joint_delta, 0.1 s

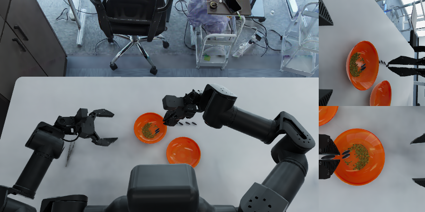R joints -63 -48 70 -117 -26 53 57, 413 -42 96, -5 46 -88, 99 12 0, 8. L joints -4 54 -15 -100 25 8 -63, 401 175 63, 17 -85 -50, -98 -19 0, 108. Camera 11 3 1150, 41 -1 -91, -2 -100 0

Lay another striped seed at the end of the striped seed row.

R516475482484480519472494 L468506487467502590505460
